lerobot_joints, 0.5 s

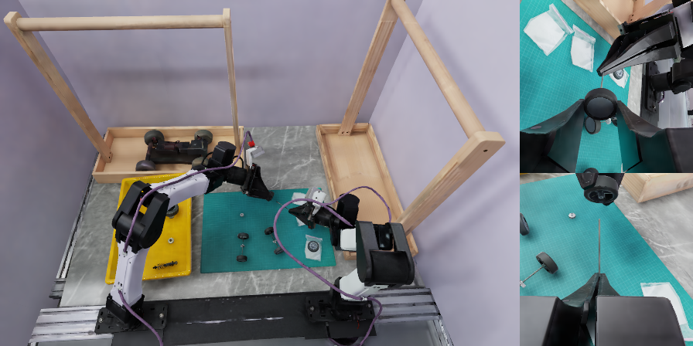R joints -7 88 17 47 -65 -27, 295 -189 82, 48 86 -16, 88 -47 10, 1. L joints -35 125 87 3 58 -21, 339 -105 129, -11 -95 -30, -66 -15 73, 34. Camera -156 -49 972, 57 -3 -82, -5 -100 1
{"right_j1.pos": -6.6, "right_j2.pos": 87.8, "right_j3.pos": 16.6, "right_j4.pos": 47.2, "right_j5.pos": -65.0, "right_j6.pos": -27.4, "right_grip.pos": 1, "left_j1.pos": -35.3, "left_j2.pos": 124.6, "left_j3.pos": 87.5, "left_j4.pos": 2.9, "left_j5.pos": 58.0, "left_j6.pos": -20.7, "left_grip.pos": 39}

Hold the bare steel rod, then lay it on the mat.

{"right_j1.pos": -6.5, "right_j2.pos": 87.8, "right_j3.pos": 16.5, "right_j4.pos": 48.3, "right_j5.pos": -65.2, "right_j6.pos": -27.6, "right_grip.pos": 0, "left_j1.pos": -35.3, "left_j2.pos": 124.6, "left_j3.pos": 87.5, "left_j4.pos": 2.7, "left_j5.pos": 58.0, "left_j6.pos": -20.7, "left_grip.pos": 23}
